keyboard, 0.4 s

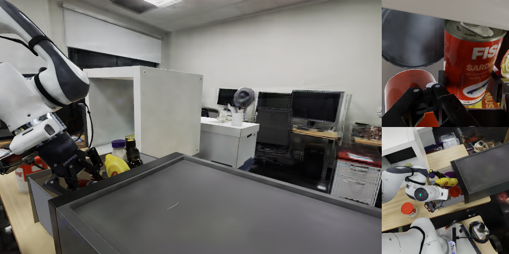R -244 276 442, 50 86 14, 29 -32 90, 53. Camera 350, 1 21 98, 100 -4 0

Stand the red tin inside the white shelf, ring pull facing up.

> a2 r5 s1 x40
